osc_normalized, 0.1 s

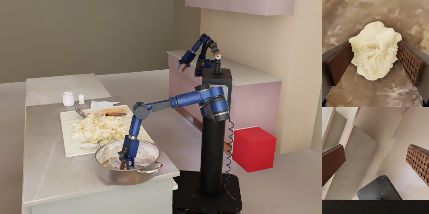R 251 -504 219, 56 1 -83, -53 -76 -37, 75. L 396 806 22, 21 20 -96, 59 -81 -4, 54. Base. Camera 27 2143 863, 13 -93 -34, -99 -14 0

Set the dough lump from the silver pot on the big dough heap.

[0.000, 0.000, 0.000, 0.000, 0.000, 0.000, -1.00, -0.004, -0.002, 0.024, 0.000, 0.005, -0.001, -0.23, 0.000, 0.000, 0.000]
